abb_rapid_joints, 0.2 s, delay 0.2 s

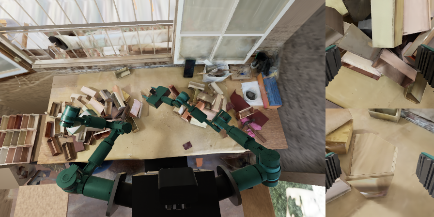R joints -47 96 55 -63 18 46 3, 567 111 125, 56 61 -56, 73 -68 -1, 80. L joints 17 104 -121 -120 76 141 23, 359 476 212, 31 2 -95, 64 -74 19, 80. Camera 66 38 1250, 31 -2 -95, -6 -100 0
T_ROB_R: MoveAbsJ [-46.8,95.7,55.5,-62.8,17.9,45.6,3.3], vmax, fine, tool0;
T_ROB_R: g_MoveTo 80.0;
T_ROB_L: MoveAbsJ [17.3,104.1,-120.6,-120.3,75.5,141.4,23.1], vmax, fine, tool0;
T_ROB_L: g_MoveTo 80.0;

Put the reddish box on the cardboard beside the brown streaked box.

T_ROB_R: MoveAbsJ [-54.6,85.0,55.4,-88.4,14.5,60.5,13.3], vmax, fine, tool0;
T_ROB_R: g_MoveTo 79.2;
